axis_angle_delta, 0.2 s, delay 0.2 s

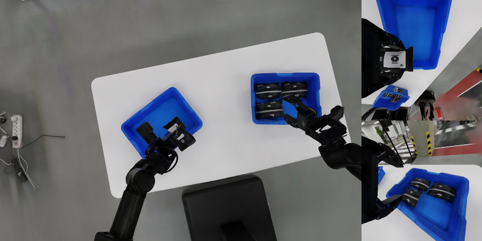R 509 -251 150, 58 28 -77, -77 -12 -63, 92. L 506 218 145, 42 -35 -84, 34 -80 50, 65. Camera 459 209 1233, 7 -1 -100, -21 -98 0

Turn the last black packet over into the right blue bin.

right position: -3.1 4.6 1.3; rotation: 0.47 -0.49 0.73 17.8; gripper: 9.3
left position: -1.1 -6.1 1.5; rotation: -0.96 -0.12 -0.24 16.4; gripper: 4.8
